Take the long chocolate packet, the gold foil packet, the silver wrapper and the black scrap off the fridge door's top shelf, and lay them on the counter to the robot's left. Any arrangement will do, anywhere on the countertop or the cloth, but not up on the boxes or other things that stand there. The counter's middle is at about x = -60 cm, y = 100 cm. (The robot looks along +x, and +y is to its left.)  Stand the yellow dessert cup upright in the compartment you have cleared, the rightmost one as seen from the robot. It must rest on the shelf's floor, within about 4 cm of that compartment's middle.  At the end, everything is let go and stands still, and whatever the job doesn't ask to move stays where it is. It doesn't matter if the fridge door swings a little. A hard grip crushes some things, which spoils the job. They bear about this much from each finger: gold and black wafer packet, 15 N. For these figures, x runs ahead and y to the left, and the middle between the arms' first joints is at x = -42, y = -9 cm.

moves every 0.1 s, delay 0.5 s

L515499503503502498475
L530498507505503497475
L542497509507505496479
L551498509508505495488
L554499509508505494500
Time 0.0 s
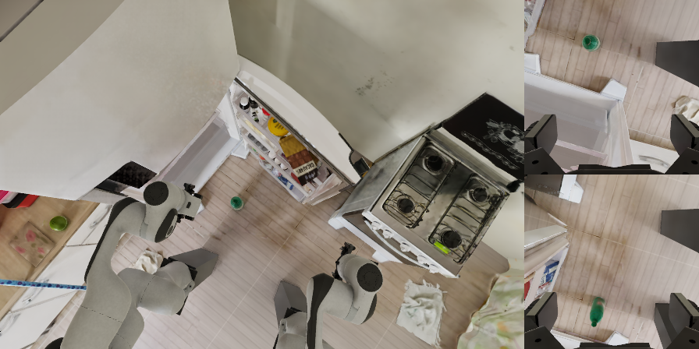C580 R570791218500600503465503406085e531709104 L428794270502600499466500406085e388709159

L553500510507504494500
L553500510507504494500
L553500511507504494500
L553499511507504494500
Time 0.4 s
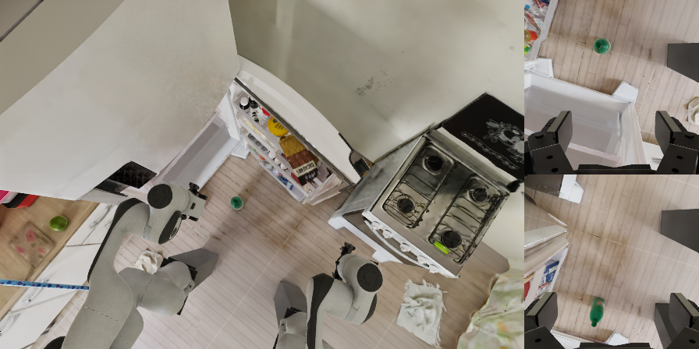C580 R570791218500600503465503406085e531709104 L436792273505600507461508408060e388709160

L553499510507504494500
L554499510507504494500
L553500510506504494500
L554500511506504494500
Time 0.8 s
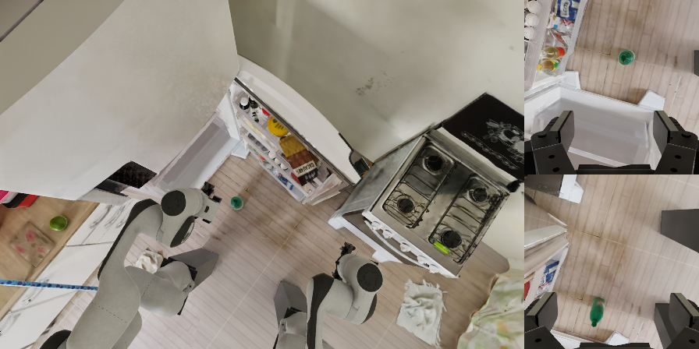C580 R570791218500600503465503406085e531709104 L451791276511598516457519412060e388707163

L554500511506504494500
L554500511506503494500
L555501511506504494500
L555501511506504494500
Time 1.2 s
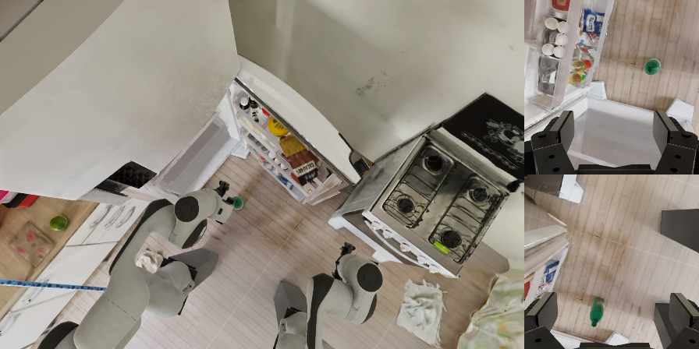C580 R570791218500600503465503406085e531709104 L465790279517596524453529417060e390705167

L554501511506504494500
L554501512507504494500
L554501512507504494500
L553501512507504495500
